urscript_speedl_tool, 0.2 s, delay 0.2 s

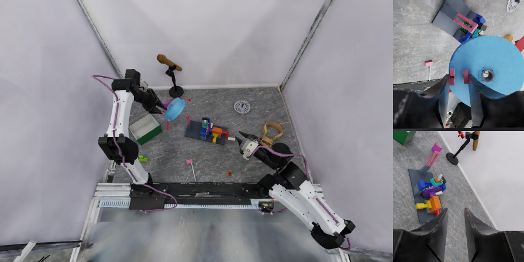R 155 670 355, -73 6 68, 50 -63 60, 25. L -206 688 525, 45 84 30, 74 -54 40, 25. Camera 971, -4 87 50, 100 5 0

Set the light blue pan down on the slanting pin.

speedl(in_tool([0.014, -0.031, 0.036, 0.02, 0.23, -0.15]), a=5) # right
rq_move(182) # right
speedl(in_tool([-0.080, 0.021, 0.033, -0.07, -0.26, -0.10]), a=5) # left
rq_move(255) # left
